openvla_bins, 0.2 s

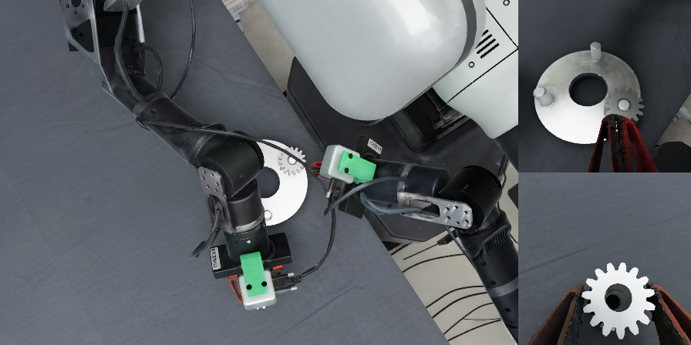R -1 166 925, 15 79 59, -98 20 -3, 42. L 86 -3 945, -77 -15 62, 30 -94 14, 0. Camera 1012, 0 -16 -99

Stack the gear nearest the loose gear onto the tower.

128 128 128 128 129 129 88 128 128 128 128 128 128 0
